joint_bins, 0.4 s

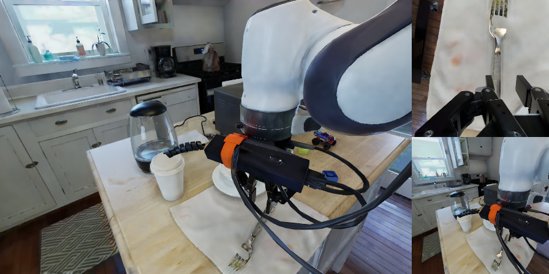R joints 0 12 24 -135 -9 145 107, 465 214 86, -1 0 -100, 97 25 -1, 33. Camera 289 477 404, 71 -53 -46, -63 -78 -6

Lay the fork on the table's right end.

130 134 126 127 124 136 131 99
